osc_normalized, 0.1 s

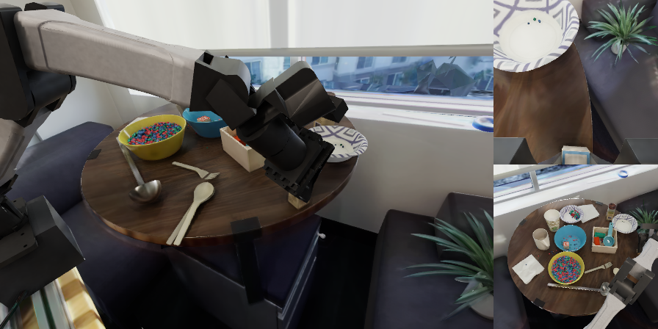R 421 -398 23, 62 -12 -78, -17 -99 1, 27. Camera 137 -587 335, 54 62 -58, 70 -70 -10

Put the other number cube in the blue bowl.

[0.021, 0.032, 0.026, -0.009, -0.015, 0.005, 1.00]
